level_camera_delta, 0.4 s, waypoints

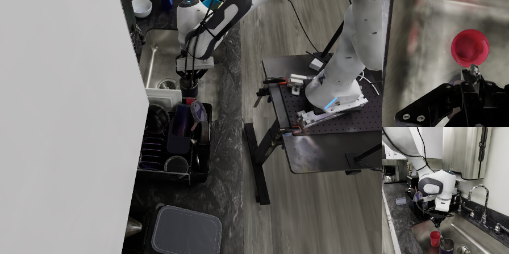R 4 880 666, 4 98 -20, -100 2 -8, 9. Camera 926, 0 89 46, 100 0 0

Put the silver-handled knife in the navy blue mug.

R491516504500499500491
